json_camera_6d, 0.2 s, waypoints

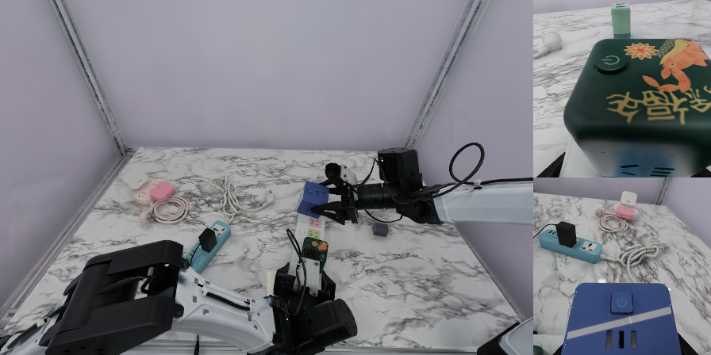R 124 53 594, -90 9 42, 22 -75 62, 60. L 93 228 593, 21 -33 92, 97 17 -16, 79. Camera 575, 2 -76 -65
{"right": {"position": [0.124, 0.053, 0.594], "rotation": [-0.375, -0.654, -0.657, 0.219, -0.751, 0.622], "gripper": 0.060}, "left": {"position": [0.093, 0.228, 0.593], "rotation": [0.106, -0.930, -0.352, 0.973, 0.170, -0.158], "gripper": 0.079}}

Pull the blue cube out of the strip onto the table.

{"right": {"position": [0.130, 0.089, 0.616], "rotation": [-0.436, -0.700, -0.566, 0.225, -0.694, 0.684], "gripper": 0.019}, "left": {"position": [0.084, 0.253, 0.607], "rotation": [0.169, -0.935, -0.311, 0.964, 0.222, -0.146], "gripper": 0.038}}
